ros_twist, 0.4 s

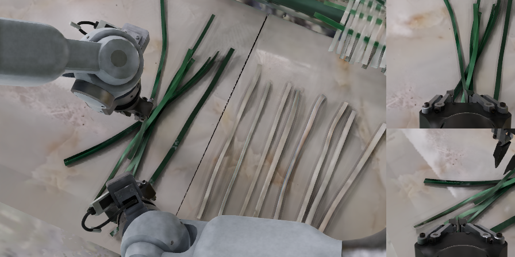R 281 166 12, 33 44 -84, 80 -60 0, 5. L 408 187 52, 7 1 -100, -1 -100 -1, 21. Camera 173 -28 956, 27 11 -96, 37 -93 0

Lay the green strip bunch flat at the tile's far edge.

right_twist: {linear: {x: 0.000, y: 0.000, z: 0.000}, angular: {x: 0.00, y: 0.00, z: 0.00}}
right_gripper: {position: 0.005}
left_twist: {linear: {x: 0.099, y: 0.005, z: -0.017}, angular: {x: 0.00, y: -0.12, z: 0.25}}
left_gripper: {position: 0.021}
